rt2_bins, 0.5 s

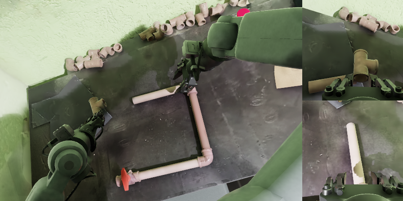R 471 -218 58, 15 54 -83, 98 -19 6, 53. L 461 77 65, 71 -2 -70, 19 -96 23, 33. Camera 76 -244 847, 42 14 -90, -24 -94 -26

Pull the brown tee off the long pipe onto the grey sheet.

0 123 120 138 125 135 68 102 133 161 133 128 132 166 255
